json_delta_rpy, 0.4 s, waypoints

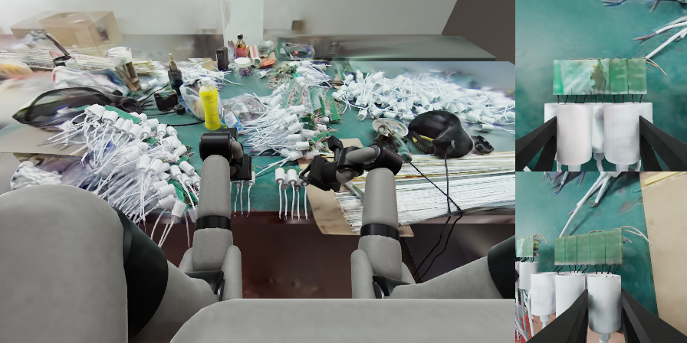R 575 -80 81, 49 51 -71, -2 -80 -59, 26. L 594 122 78, 52 -15 -84, -6 -99 14, 62. Base. Camera 64 60 623, 70 0 -71, 0 -100 0

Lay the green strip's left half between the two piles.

{"right": {"position": {"x": 13.3, "y": -42.7, "z": 4.1}, "rotation": {"roll": -4.3, "pitch": 0.9, "yaw": 6.4}, "grip": 0.00}, "left": {"position": {"x": 43.9, "y": 21.3, "z": -0.9}, "rotation": {"roll": 5.1, "pitch": -0.4, "yaw": 1.4}, "grip": 0.24}, "base": {"forward": -0.2, "left": 0.0, "turn_left": 0.0}}
